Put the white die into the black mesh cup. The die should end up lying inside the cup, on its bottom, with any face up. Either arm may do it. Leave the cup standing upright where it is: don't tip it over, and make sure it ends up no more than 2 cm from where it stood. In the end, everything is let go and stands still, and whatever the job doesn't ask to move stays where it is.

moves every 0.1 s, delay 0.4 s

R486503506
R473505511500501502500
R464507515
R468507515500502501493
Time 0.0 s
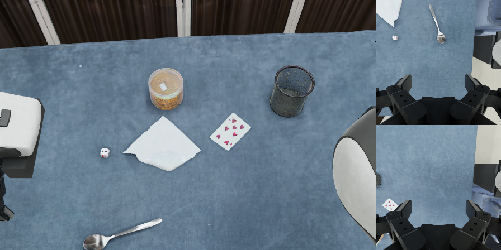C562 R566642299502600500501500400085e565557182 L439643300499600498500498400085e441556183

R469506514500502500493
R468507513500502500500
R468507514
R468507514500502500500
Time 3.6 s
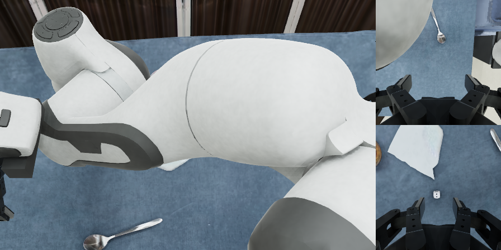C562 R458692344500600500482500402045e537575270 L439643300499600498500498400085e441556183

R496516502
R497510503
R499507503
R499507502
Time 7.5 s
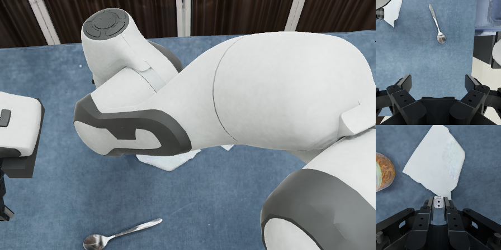C562 R475696351500600501486501401015e543575272 L439643300499600498500498400085e441556183

R523493504
R536489509
R524492506
R518495502
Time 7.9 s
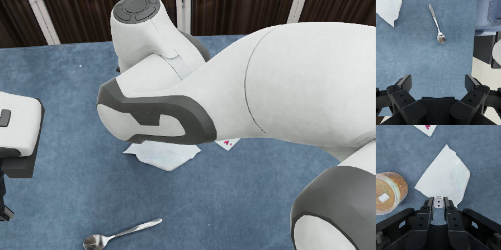C562 R485693354500600500486500401015e548571270 L439643300499600498500498400085e441556183

R522494504
R536491509
R525493506
R519496503
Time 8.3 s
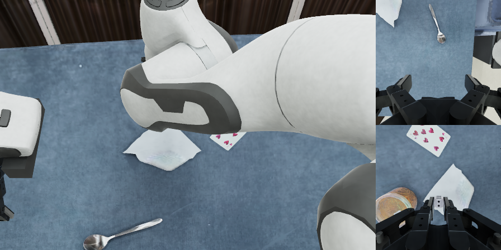C562 R496690357500600500486500401015e552568269 L439643300499600498500498400085e441556183

R523495504
R536492509
R524494506
R518497503
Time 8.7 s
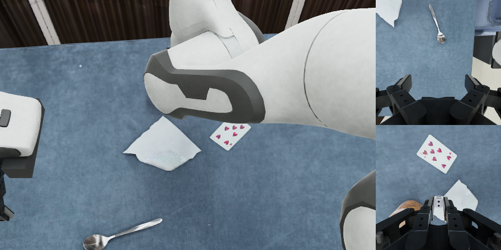C562 R507687360500600500486500401015e556567267 L439643300499600498500498400085e441556183

R523496504
R537493509
R525495506
R518497504
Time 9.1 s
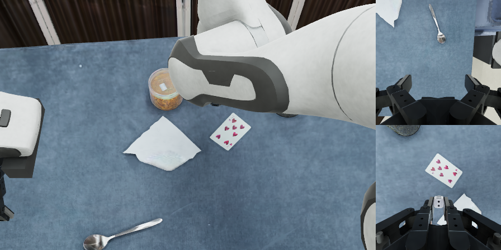C562 R518685364500600500486500401015e559565266 L439643300499600498500498400085e441556183

R522497506
R536495510
R525496506
R518497504
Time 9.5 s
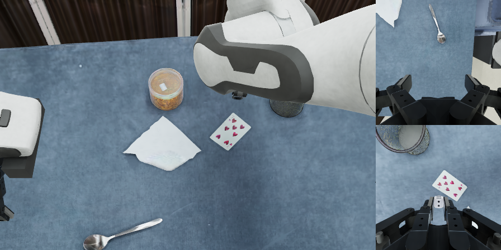C562 R529683367500600500486500401015e562565266 L439643300499600498500498400085e441556183

R522497506
R534496509
R524498507
R513500504
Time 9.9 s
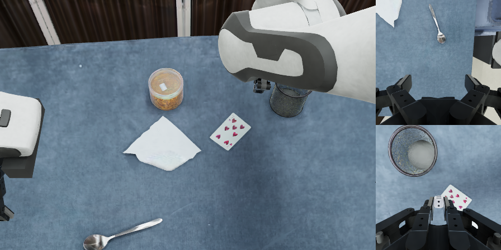C562 R541682370500600500486500401015e565565266 L439643300499600498500498400085e441556183

R512501504
R518500505
R514501504
R507501503
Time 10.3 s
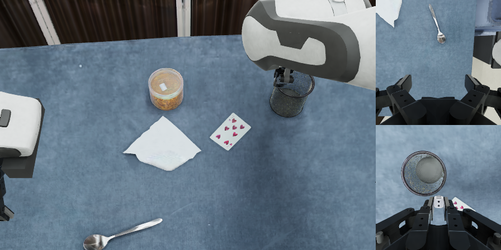C562 R551681373500600500486500401015e568565267 L439643300499600498500498400085e441556183

R506500502
R508500502
R507500502
R505500502
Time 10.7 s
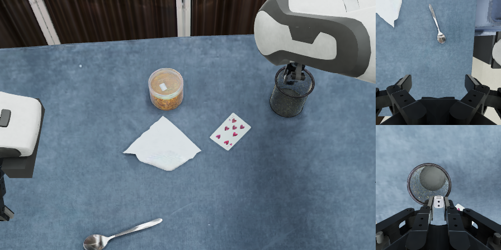C562 R557682374500600500486500401015e569566268 L439643300499600498500498400085e441556183

R506500502
R504500501
hold
hold
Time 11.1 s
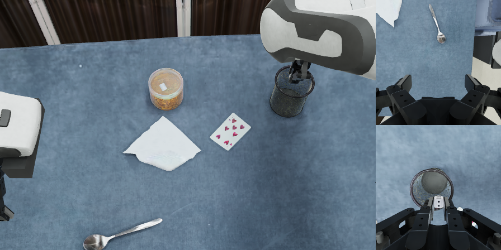C562 R560681375500600500486500401015e570566268 L439643300499600498500498400085e441556183

hold
hold
hold
R503506505
